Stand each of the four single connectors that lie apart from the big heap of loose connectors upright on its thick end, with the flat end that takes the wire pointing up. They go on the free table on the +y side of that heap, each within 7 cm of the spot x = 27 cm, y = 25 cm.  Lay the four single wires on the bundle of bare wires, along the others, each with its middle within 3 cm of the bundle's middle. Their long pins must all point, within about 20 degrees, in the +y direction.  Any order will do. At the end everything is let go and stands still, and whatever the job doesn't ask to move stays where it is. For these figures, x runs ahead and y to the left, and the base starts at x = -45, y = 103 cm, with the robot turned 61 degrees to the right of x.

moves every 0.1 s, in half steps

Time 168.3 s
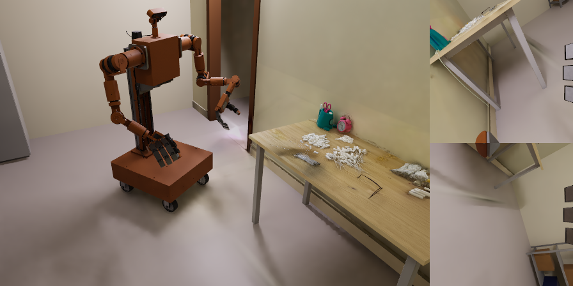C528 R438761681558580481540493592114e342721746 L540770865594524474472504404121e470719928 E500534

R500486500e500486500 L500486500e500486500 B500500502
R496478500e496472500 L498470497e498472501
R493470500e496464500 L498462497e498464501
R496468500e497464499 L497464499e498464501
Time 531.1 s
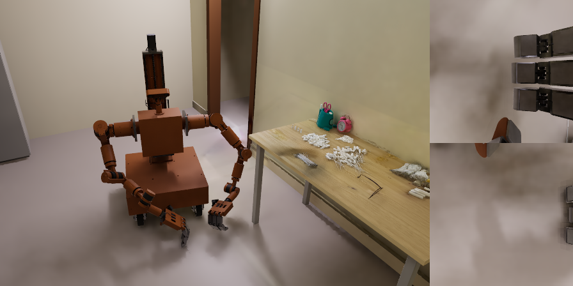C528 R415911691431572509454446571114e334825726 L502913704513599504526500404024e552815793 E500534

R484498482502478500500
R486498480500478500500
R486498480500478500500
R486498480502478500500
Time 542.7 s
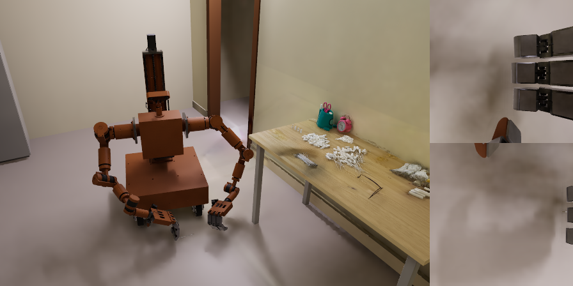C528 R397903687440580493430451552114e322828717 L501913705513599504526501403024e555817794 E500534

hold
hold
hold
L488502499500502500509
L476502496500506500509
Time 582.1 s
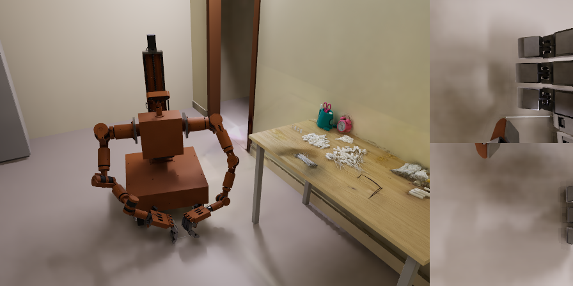C528 R394911691436577499437449559114e318834725 L462915696518598501482505402032e533818768 E500534

R514488503493500513500
R514486503495500513500
R512486503495498513500
R512486503493498511500
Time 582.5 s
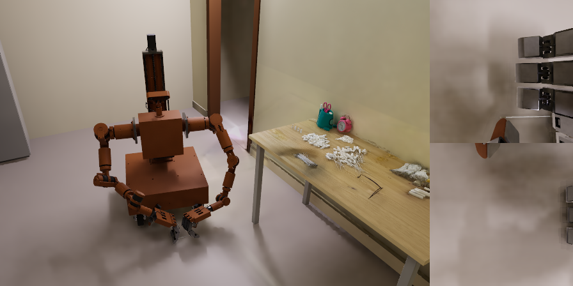C528 R396909693430571496442446561114e321834725 L462915696518598501482505402032e533818768 E500534

R512488503493500511500
R512490503495500511500
R510490502496500509500
R506492501
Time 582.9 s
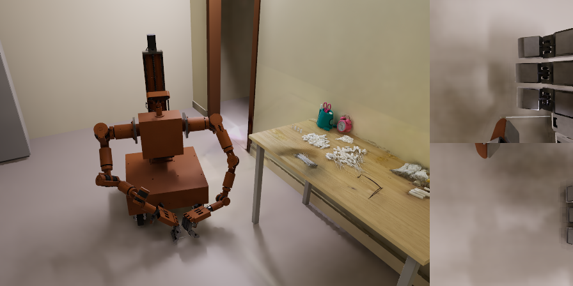C528 R398907693425566494446444563114e324833725 L462915696518598501482505402032e533818768 E500534

R504498499
R502498499
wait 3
R502500500500500500482
R500500500500500500482
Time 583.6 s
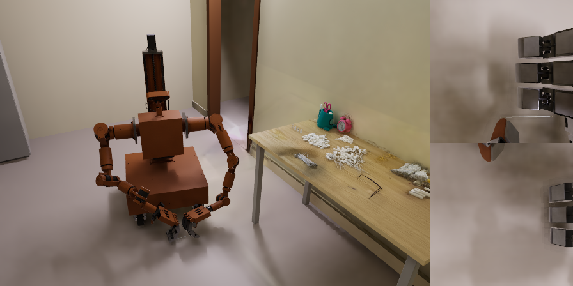C528 R399906693425565494446444563095e324833725 L462915696518598501482505402032e533818768 E500534

R500500500500500500505
hold
hold
hold
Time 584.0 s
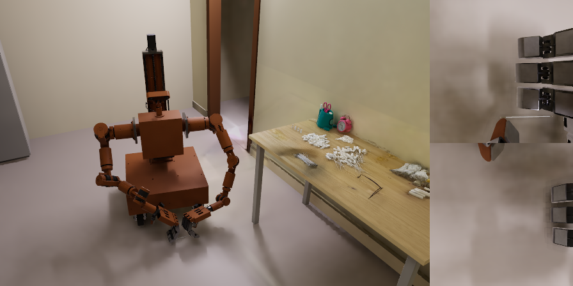C528 R399906693424565493446444563097e324833725 L462915696518598501482505402032e533818768 E500534

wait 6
R500502500500500500518
R500502500500500500518
R500500500500500500505
hold
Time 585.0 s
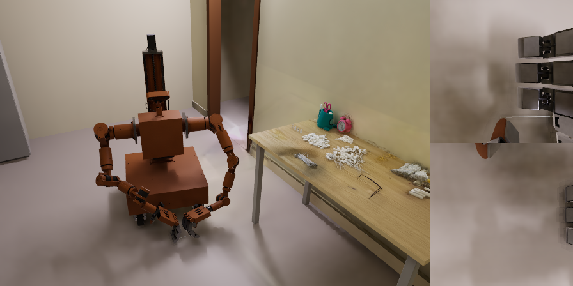C528 R399906693425565494446444563114e324833725 L462915696518598501482505402032e533818768 E500534

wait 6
R500502498
R501504496
R501504496
R503506497
R503504497
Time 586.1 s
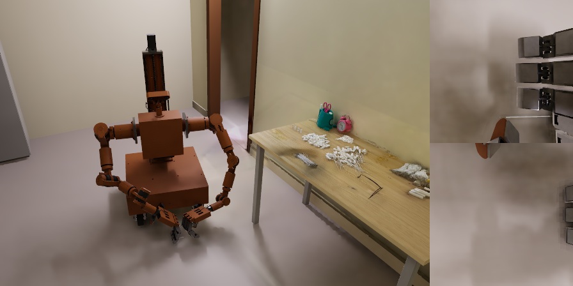C528 R399907692424565494446444563114e325832725 L462915696518598501482505402032e533818768 E500534

hold
hold
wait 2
R502502500
R504502501
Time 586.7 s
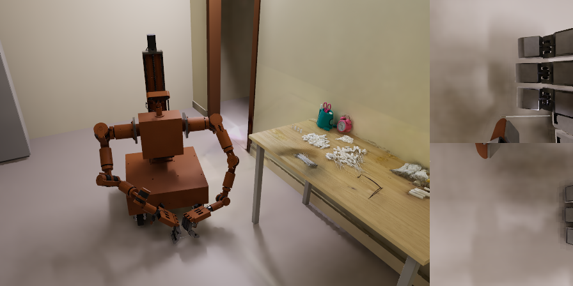C528 R399907692424565494446444563114e325832725 L462915696518598501482505402032e533818768 E500534

hold
R502502500
R500504500
hold
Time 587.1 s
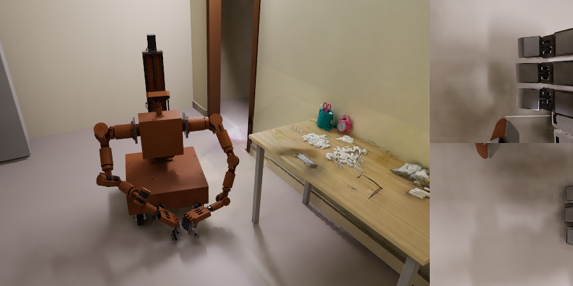C528 R400907692425565494446444563114e325832725 L462915696518598501482505402032e533818768 E500534

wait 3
R500498500
R500494500
R502492500
R504492501
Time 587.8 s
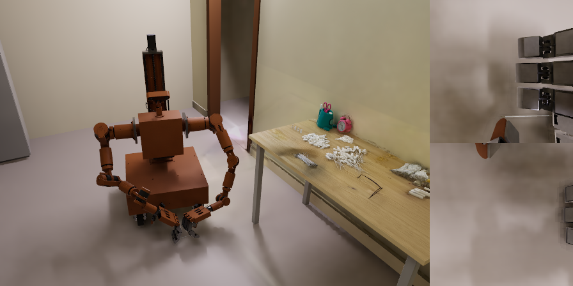C528 R400906693425565494446444563114e326832725 L462915696518598501482505402032e533818768 E500534

R506496499
R508500500
R506502501
R502504500
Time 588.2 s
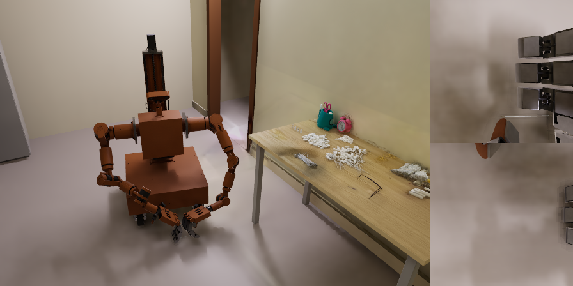C528 R401906693425565494446444563114e326832724 L462915696518598501482505402032e533818768 E500534

hold
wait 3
R500502500
R500504500
R500504500
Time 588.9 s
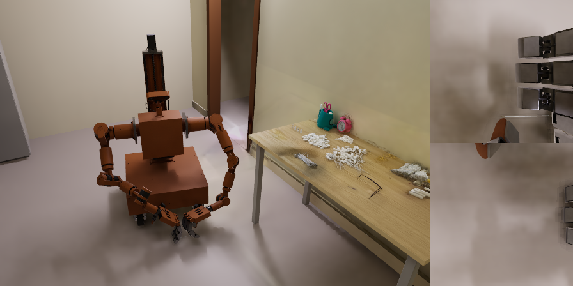C528 R401907692424565494446444563114e326832724 L462915696518598501482505402032e533818768 E500534

R500504502
R500504500
R500504500
hold
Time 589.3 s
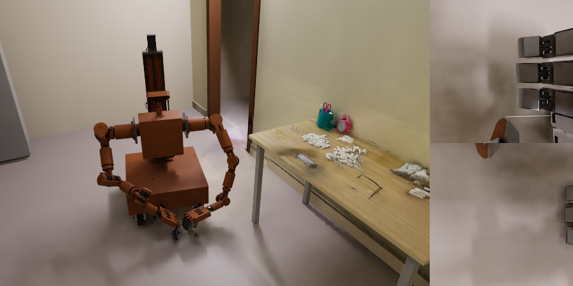C528 R401907692424565494446444563114e326832724 L462915696518598501482505402032e533818768 E500534

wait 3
R498504500
R496504499501500496500
R496504499
R494506499503500497500
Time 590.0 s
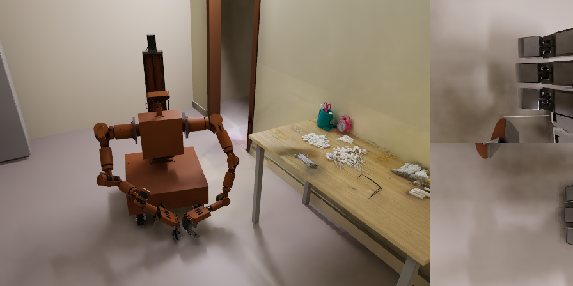C528 R401907692426567493445445563114e326832724 L462915696518598501482505402032e533818768 E500534

R495506497503500495500
R496506499
R496506499501502496500
R494506499501500494500
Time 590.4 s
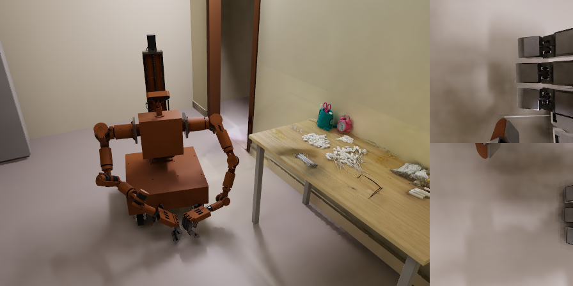C528 R400908691428569494443446562114e324832724 L462915696518598501482505402032e533818768 E500534

R494504499503500495500
R496504499503500495500
R494506499
R494506499501500496500
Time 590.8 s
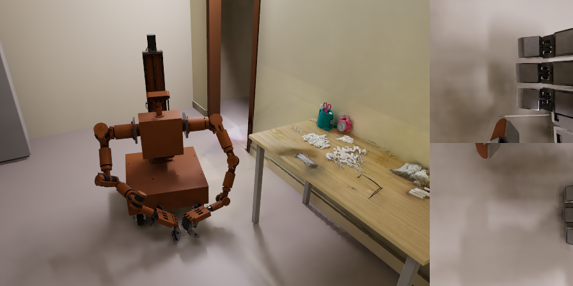C528 R399909691431572495441448561114e323833724 L462915696518598501482505402032e533818768 E500534

R494506499503500495500
R494506499
R496504499501502496500
R497504497501500496500
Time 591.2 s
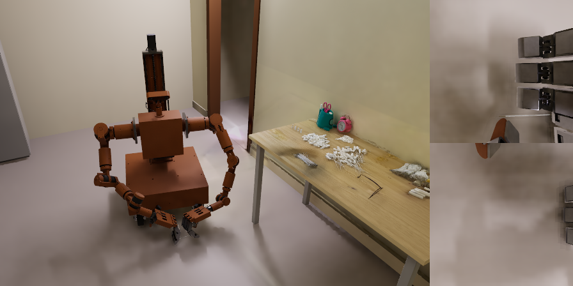C528 R398910691433574496439448560114e322833724 L462915696518598501482505402032e533818768 E500534

R496504499
hold
hold
hold
R498502500
R496502499
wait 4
R497502497500500498500
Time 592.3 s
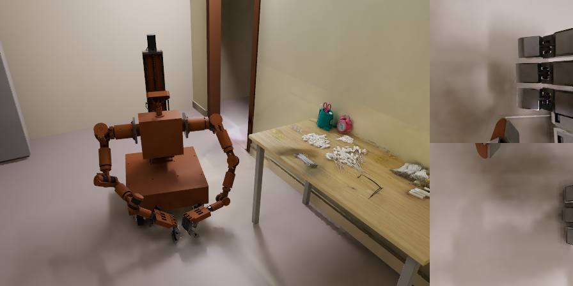C528 R398911691434575497439449560114e321833724 L462915696518598501482505402032e533818768 E500534

R495504497501500496500
R492506498503502495500
R492506498
R496504499
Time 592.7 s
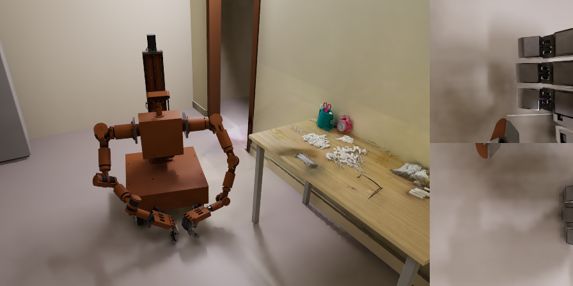C528 R396911689436576498438450560114e320833724 L462915696518598501482505402032e533818768 E500534

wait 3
R500502500
R500506500
R500504500
hold
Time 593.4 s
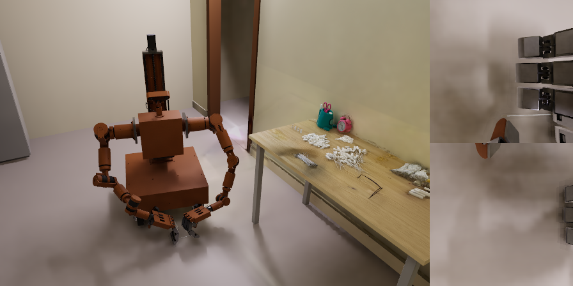C528 R396912690436577498438450560114e320833724 L462915696518598501482505402032e533818768 E500534

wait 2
R500496500
R500488500
R502484499498500501500
R504484499497500505500
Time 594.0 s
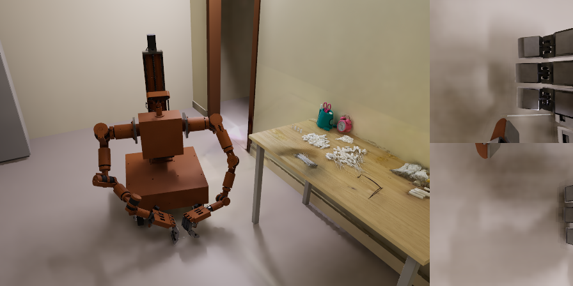C528 R396909690435576498438449560114e320833724 L462915696518598501482505402032e533818768 E500534

R508486500495498511500
R508486500495498513500
R510486500495500513500
R511486499493500513500
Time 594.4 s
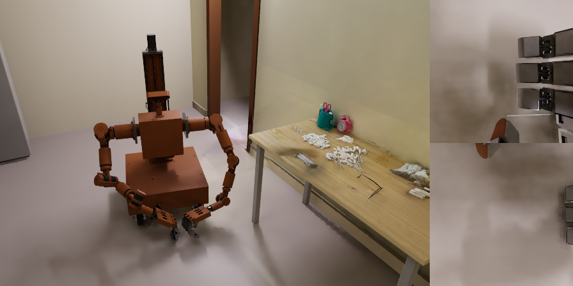C528 R397907691428569496444445562114e323832724 L462915696518598501482505402032e533818768 E500534

R512490501493500511500
R514492501496500509500
R512496503
R512500503
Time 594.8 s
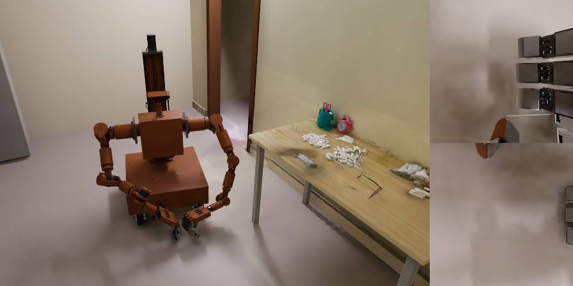C528 R400906691424565494446444563114e326831724 L462915696518598501482505402032e533818768 E500534

R506504501
hold
hold
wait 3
R502502500
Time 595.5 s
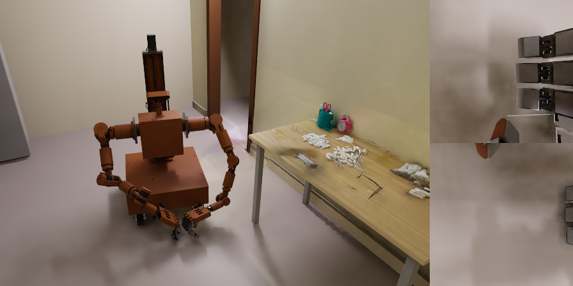C528 R400906691424565494447444563114e326831724 L462915696518598501482505402032e533818768 E500534

R504502501
R504504501
R501504502
R500504502
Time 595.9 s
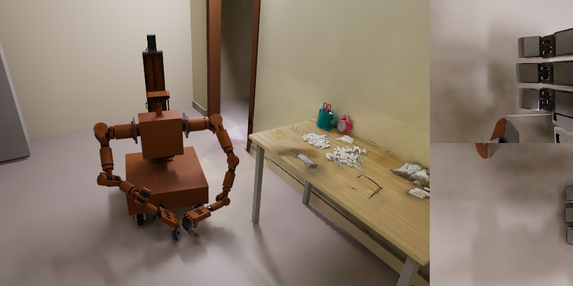C528 R401907691424565494447444563114e327831724 L462915696518598501482505402032e533818768 E500534

R500506500
R500506500
R500504500
hold
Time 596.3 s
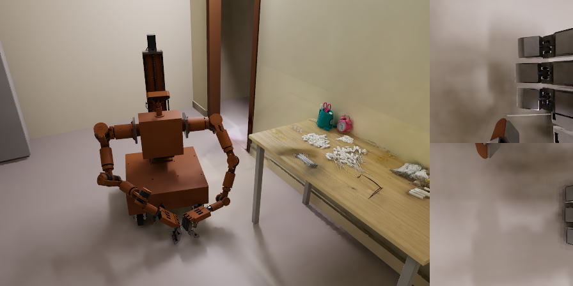C528 R401907691424565494447444563114e327831724 L462915696518598501482505402032e533818768 E500534

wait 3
R498504500500500498500
R496506499501498496500
R496506499503500495500
R495506497
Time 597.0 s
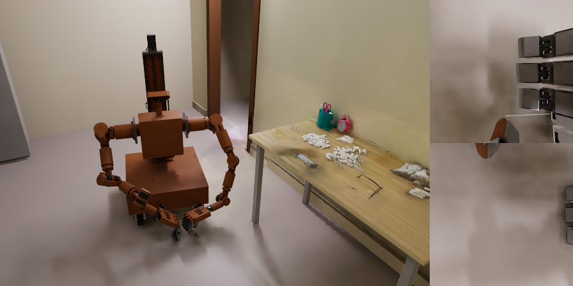C528 R401908691426567494445445563114e326831724 L462915696518598501482505402032e533818768 E500534

R495506497501500496500
R496506499501500494500
R494506499
R494506499503500497500
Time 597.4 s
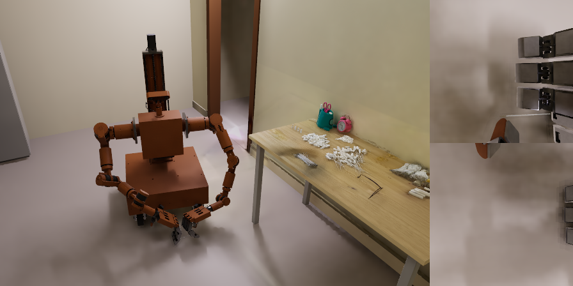C528 R400909690428569494443446562114e325832724 L462915696518598501482505402032e533818768 E500534

R494506499503500495500
R494506499503500495500
R494506499
R496506499501500496500
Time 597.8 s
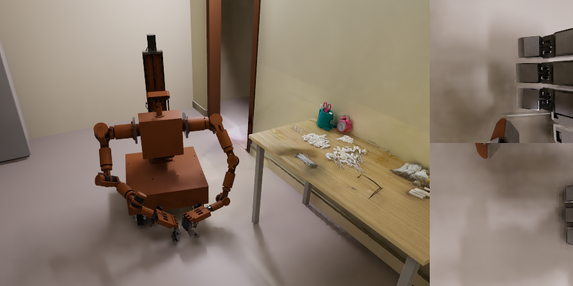C528 R399910689431572495441447561114e324832723 L462915696518598501482505402032e533818768 E500534

R498504500
hold
hold
hold
R498502500500500498500
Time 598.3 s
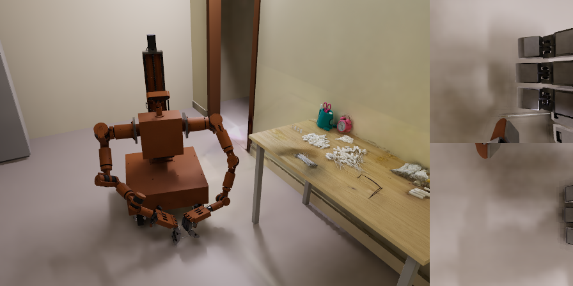C528 R399910689432573495440448561114e323832724 L462915696518598501482505402032e533818768 E500534

R496504499503500497500
R496506499
R496506499501500496500
R496506499501500494500
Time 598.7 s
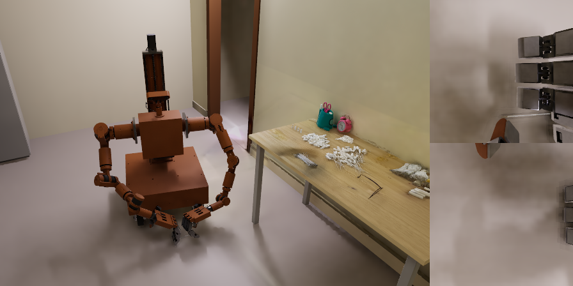C528 R398911689434575496439449560114e322832723 L462915696518598501482505402032e533818768 E500534

R494508499503500495500
R494508499503500495500
R496506499
R497506497501502496500
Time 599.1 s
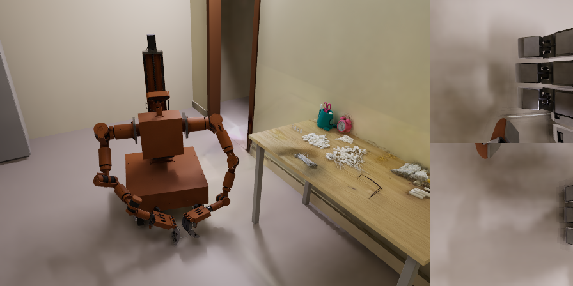C528 R398912689436577498437450560114e322832723 L462915696518598501482505402032e533818768 E500534

R496506499501500494500
R494506499503500495500
R496506499
R498504500
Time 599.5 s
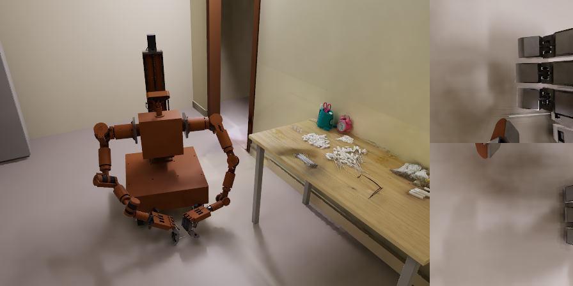C528 R397913689438579499436451559114e321832723 L462915696518598501482505402032e533818768 E500534

hold
hold
hold
R499502498501500496500
R496504499
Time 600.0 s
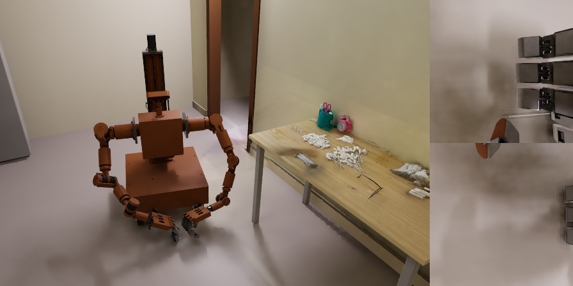C528 R397914689439580499435451559114e321832723 L462915696518598501482505402032e533818768 E500534

R496506499501500496500
R497506497501500494500
R496506499503500495500
R496506499503500495500
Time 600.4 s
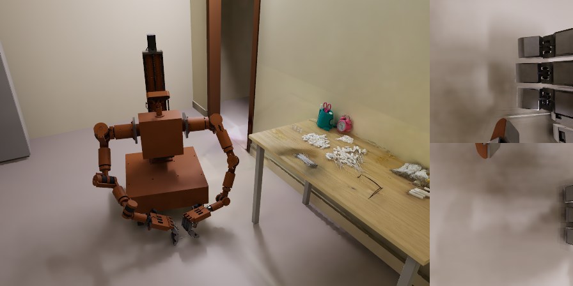C528 R396915688442582500434453558114e321832722 L462915696518598501482505402032e533818768 E500534

R496506499501500494500
R497504497501500494500
R497506497501500494500
R498506500503500495500
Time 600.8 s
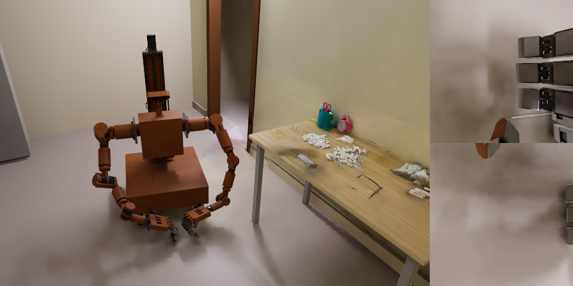C528 R395916688445584501432455557114e321831722 L462915696518598501482505402032e533818768 E500534

R496506499
R496504499501500496500
hold
hold
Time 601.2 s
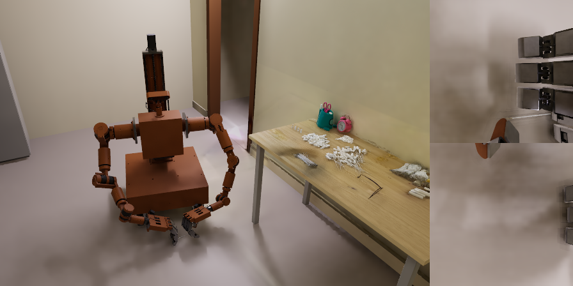C528 R394916688446584501431455557114e321831721 L462915696518598501482505402032e533818768 E500534

hold
hold
R500504500501500496500
R499506498
R498504500503502497500
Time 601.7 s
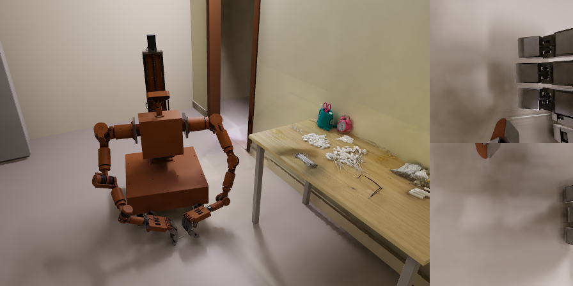C528 R394917688448585502430456557114e321830720 L462915696518598501482505402032e533818768 E500534

R496504499503500497500
R497506497503500497500
R496506499503500497500
R498506500501500494500
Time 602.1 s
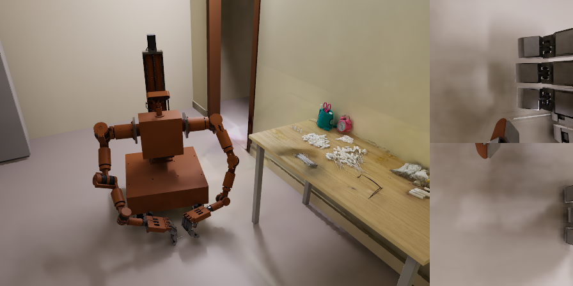C528 R393918688451587504429457556114e323828718 L462915696518598501482505402032e533818768 E500534

R498506500
R496504499501500496500
R497504497501500496500
hold
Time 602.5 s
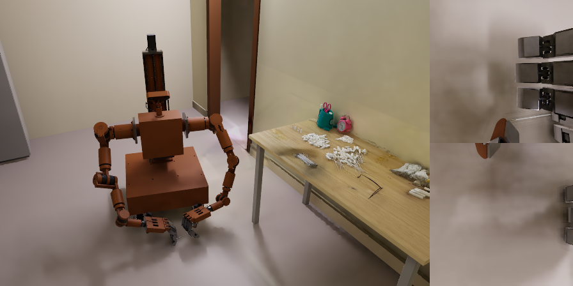C528 R393919688453588504428459556114e324827717 L462915696518598501482505402032e533818768 E500534

hold
hold
hold
L490504500
L482506500
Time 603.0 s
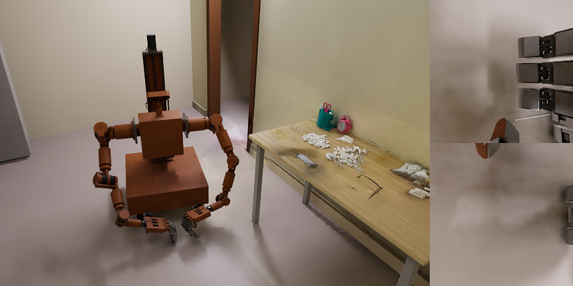C528 R393919688453588504428459555114e324827717 L461915696518598501481504402032e533819767 E500534

L473506500500498502500
L471506499
L471508501500498502500
L471508501497498503500
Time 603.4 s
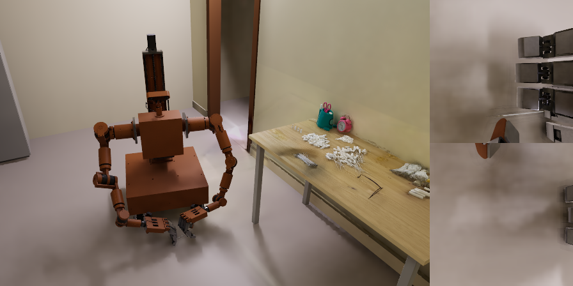C528 R393919688453588504428459555114e324827717 L455916696517599500482503402032e529821767 E500534

L481504502
L494502501
hold
hold
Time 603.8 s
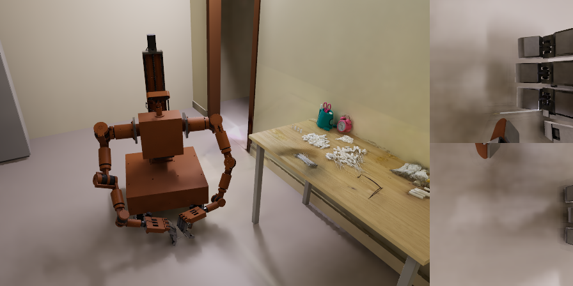C528 R393919688453588504428459555114e324827717 L454917696516599499482502402032e527822768 E500534

hold
hold
Le499482477
hold
hold
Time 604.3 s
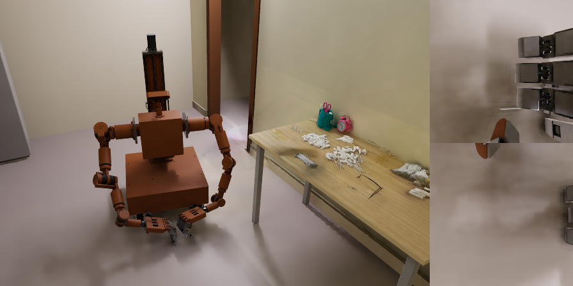C528 R393919688453588504428459555114e324827717 L453917697515599501483503402032e527820766 E500534

hold
hold
hold
hold
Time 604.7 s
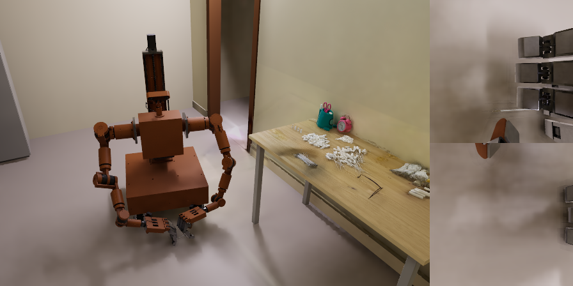C528 R393919688453588504428459555114e324827717 L453917697516599500483503402032e527820766 E500534

hold
hold
hold
L498504501500502498500
